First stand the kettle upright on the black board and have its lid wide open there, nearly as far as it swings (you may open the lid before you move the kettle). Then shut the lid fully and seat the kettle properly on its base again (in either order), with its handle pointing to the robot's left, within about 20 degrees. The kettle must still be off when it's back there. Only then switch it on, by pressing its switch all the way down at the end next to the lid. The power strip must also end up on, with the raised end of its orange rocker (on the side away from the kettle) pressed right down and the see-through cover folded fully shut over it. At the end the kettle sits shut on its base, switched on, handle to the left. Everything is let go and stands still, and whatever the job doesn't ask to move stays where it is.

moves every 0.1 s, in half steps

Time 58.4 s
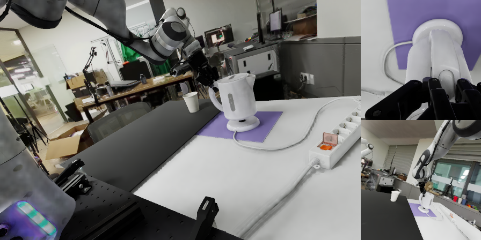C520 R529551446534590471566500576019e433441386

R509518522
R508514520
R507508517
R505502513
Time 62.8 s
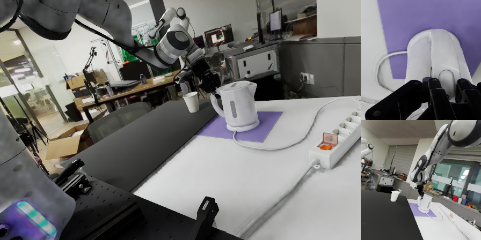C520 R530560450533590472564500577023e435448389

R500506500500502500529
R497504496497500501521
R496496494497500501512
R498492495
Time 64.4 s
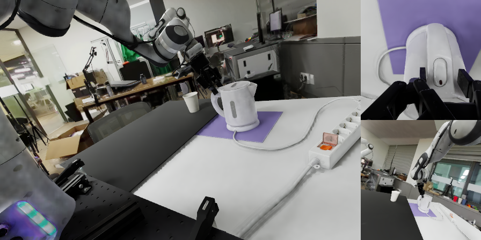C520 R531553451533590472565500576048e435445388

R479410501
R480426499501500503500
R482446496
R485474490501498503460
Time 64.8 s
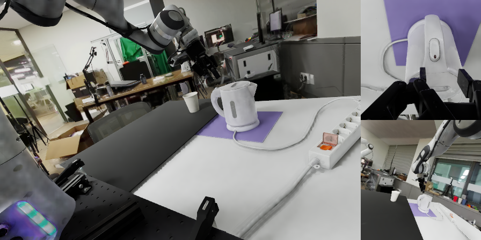C520 R529540452532591472566499575047e433439386

R487492489499498502460
R489504490497496501460
R491506491497496501464
R492506494497496501474
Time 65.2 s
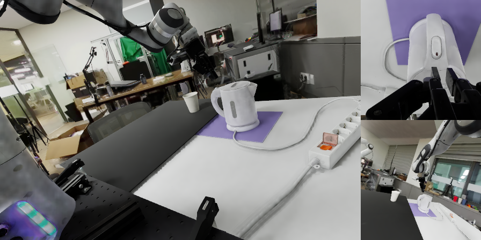C520 R529540451532591472567500575012e433438385

R492504494497496501483
R493504497499496502492
R496502498
hold
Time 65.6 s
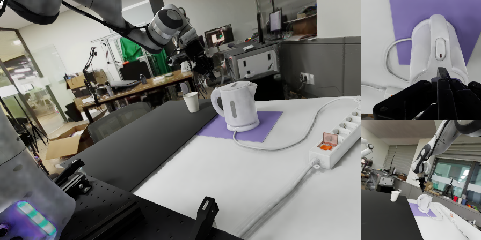C520 R528540450532590471565501576000e432437385

hold
hold
hold
R500502504
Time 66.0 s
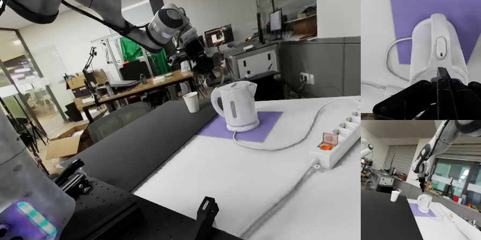C520 R528540450532590471565501576000e432437385

R500502504
R500502504
R500502504
R500502504
R499502502
R499502502
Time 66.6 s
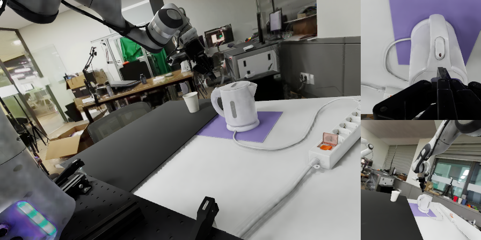C520 R528540451532591472565501576000e432437385

hold
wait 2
R499514506500502500500
R499528511500504500500
R500538513
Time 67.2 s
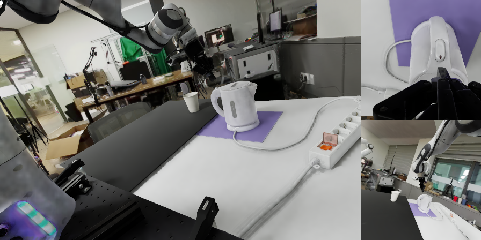C520 R527541451531591472565501576000e432437385

R504548515499506497500
R512548512499506497500
R519544511500506496500
R522538510500506496500
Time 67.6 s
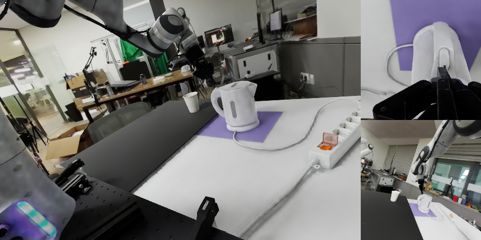C520 R527546450530591471566502575000e432440386

R524534510500504496500
R522532509502504496500
R520534510502504496500
R518536509
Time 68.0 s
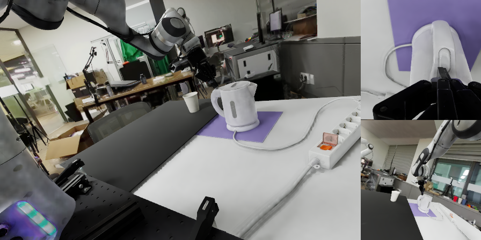C520 R528548449530591471566502575000e433441386

R516540508
R514536507
R514532509
R514532509
R514532509
R509516509
R506502510
R498474513
R493448514
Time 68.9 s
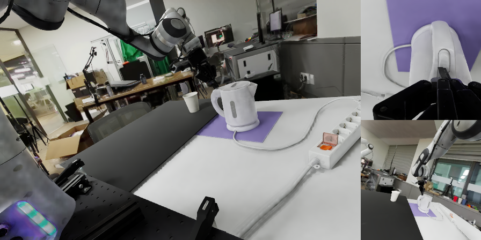C520 R528548450531591472566501575000e433441386

R499436497502494501500
R506434474503486504500
R521454439505472509500
R534474416505464512500
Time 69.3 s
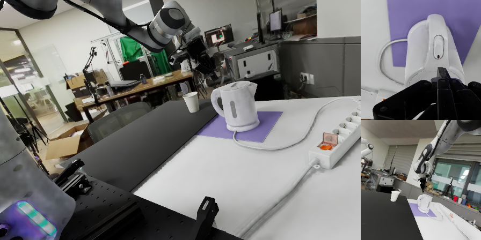C520 R531540449531593478559499581000e433434383

R538490403509458513500
R537498400510454516500
R519498429509466513500
R514496435510464516500
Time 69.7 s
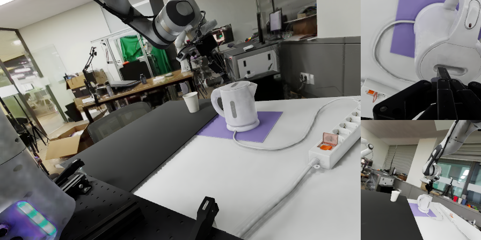C520 R538540435529595488541499591000e438424376

R516494439510460516500
R510494456509470513500
R522494446511468514500
R527494440513462515500
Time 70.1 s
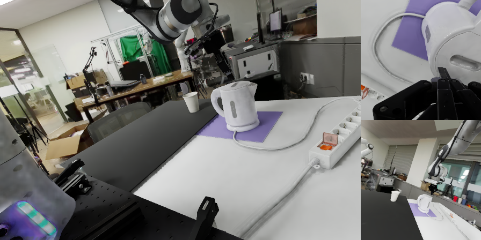C520 R542540426524597496525497597000e444418369

R520496454510470512500
R528494442512468512500
R532494440512464512500
R522496455510472512500
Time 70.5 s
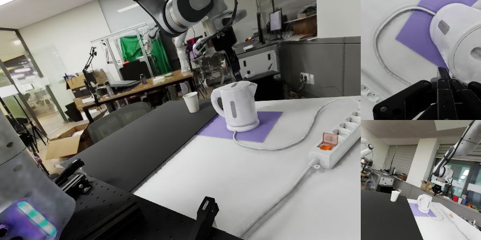C520 R546540417518598505508494599000e451414361

R532496444510468512500
R533496441512464512500
R525498454510472512500
R530498443509468513500
